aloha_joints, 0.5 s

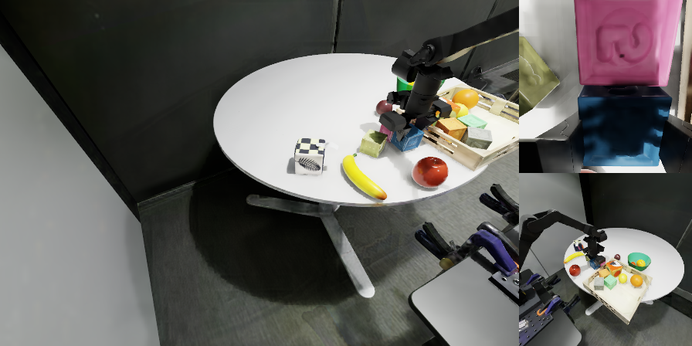R joints -7 134 98 -54 0 -1, 432 -55 42, 0 0 -100, -12 -99 0, 41. Camera 42 543 527, 68 -22 -70, -41 -91 -10
[-0.129, 2.330, 1.711, -0.951, -0.004, -0.010, 0.48]

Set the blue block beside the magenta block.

[-0.127, 2.347, 1.704, -0.932, 0.000, -0.005, 0.82]
